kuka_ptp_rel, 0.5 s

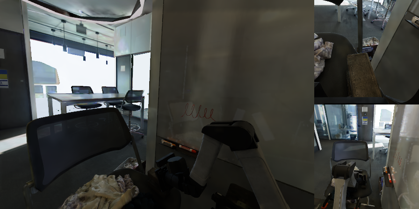R joints -2 119 41 54 20 -5, 447 -78 42, 84 -37 -40, -30 -93 22, 53. Camera 119 418 537, 62 -77 -15, -77 -63 5

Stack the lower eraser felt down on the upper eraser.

PTP_REL {A1 0.11, A2 2.47, A3 0.17, A4 2.29, A5 0.32, A6 -0.15}
GRIP(13.2)
